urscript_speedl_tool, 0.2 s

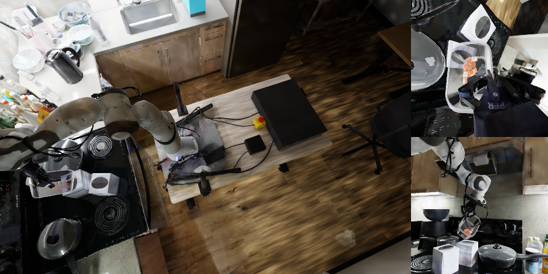R -748 965 144, 24 88 -41, 56 -47 -68, 8. Camera 1254, 0 93 38, 100 0 0

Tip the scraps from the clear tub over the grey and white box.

speedl(in_tool([-0.053, 0.032, 0.021, -0.21, -0.25, -0.10]), a=5)
rq_move(254)
